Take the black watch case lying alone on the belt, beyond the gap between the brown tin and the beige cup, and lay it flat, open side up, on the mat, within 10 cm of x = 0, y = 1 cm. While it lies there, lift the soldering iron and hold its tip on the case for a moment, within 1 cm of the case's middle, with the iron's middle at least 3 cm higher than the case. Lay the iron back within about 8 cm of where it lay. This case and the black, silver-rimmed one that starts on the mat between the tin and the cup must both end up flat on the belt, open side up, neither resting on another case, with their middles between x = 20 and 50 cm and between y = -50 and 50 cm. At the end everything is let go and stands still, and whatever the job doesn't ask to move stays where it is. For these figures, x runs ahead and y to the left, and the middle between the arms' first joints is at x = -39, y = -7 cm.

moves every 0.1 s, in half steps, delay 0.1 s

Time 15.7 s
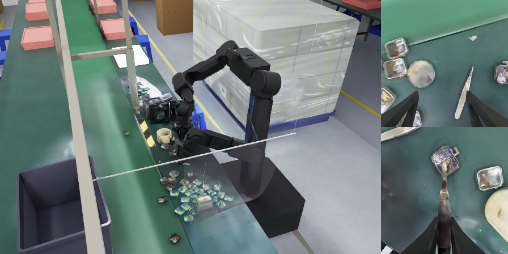C535 R487794646487597479413500550016e481737730 L484793596451587495491501600065e582770580

R503504503
R503502503
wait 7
R500502500
R500504500
Re492488493
R498504499e492486493
R500506500
R499506497
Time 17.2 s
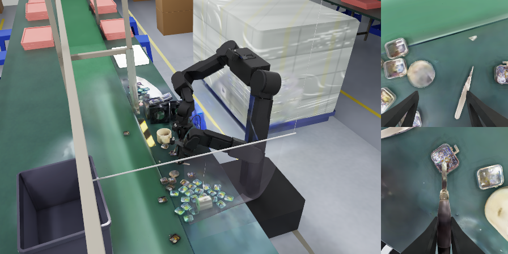C535 R487795646488597479413500550016e480735730 L484793596451587495491501600065e582770580

R499504497
R499504497
R499504497
R499504497
R499504497
R499504497
R501504498
R499504497
R501504498
R498504499
R497504501
R498504499
R498504499
R498504499
R498504499
R498504499
R498504499
R498504499
R504488508492498505490
R508474518482492508490
R519474530467484513490
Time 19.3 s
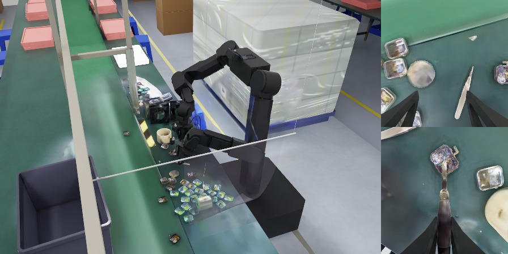C535 R487795648486596475413500550016e482736735 L484793596451587495491501600065e582770580

R527476531456478520490
R538490535457478518490 Le495490485
R539496534457476518490 Le494488481
R529510530462480516490
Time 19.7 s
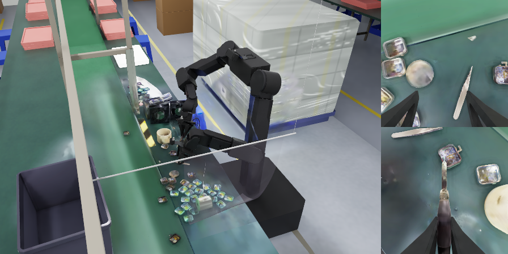C535 R491795654479581445407500536016e488738752 L484793596451587495492501600065e582769579

R526526533472486511490
R516532521487492506490
R503532510
R493514495496500505490e511516500 Le495488485
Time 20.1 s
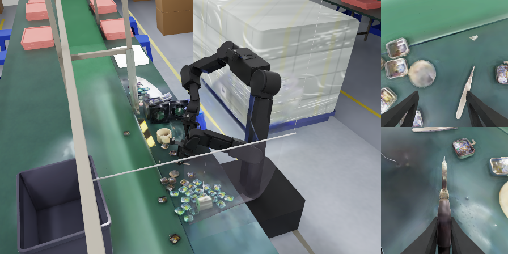C535 R495803660481574435404501530016e493739761 L484793596451587495491501600065e581768578

R496506492e511516500 Le494488483
R500500489
R493490485494498504490 L500500496
R493488485496498505490 L498504523
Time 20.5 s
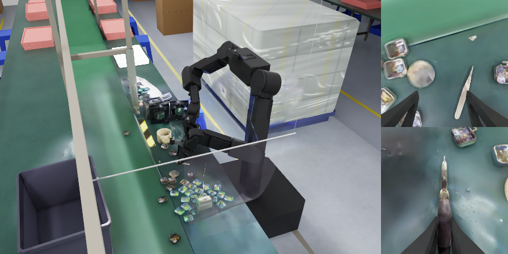C535 R495806661480574435405501530016e495741762 L484793597451587495492501600065e580768577

R494488487 L498506546
R495488485 L493508589e470516536
R495486485 L492512619e462522552
R495486485 L492516625
